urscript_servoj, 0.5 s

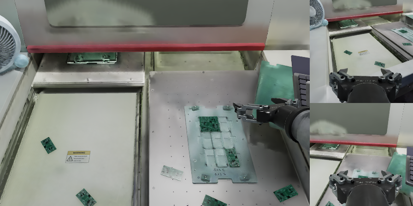R joints -72 -34 58 125 144 -17 35, 538 -201 359, 81 14 -57, 16 -99 -3, 101. L joints 138 -50 -112 -123 -58 29 45, 298 446 200, 76 -30 -58, -38 -93 -1, 101. Camera 115 50 857, 65 -1 -76, -2 -100 0
servoj([-1.2638, -0.6017, 1.0085, 2.1734, 2.5145, -0.2946, 0.6059]) # right
rq_move(0) # right
servoj([2.4072, -0.8743, -1.9561, -2.1424, -1.0190, 0.5026, 0.7872]) # left
rq_move(0) # left

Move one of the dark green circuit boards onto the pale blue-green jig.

servoj([2.5231, -0.7606, -2.0425, -2.3458, -1.4167, 0.7287, 0.1596]) # left
rq_move(102) # left
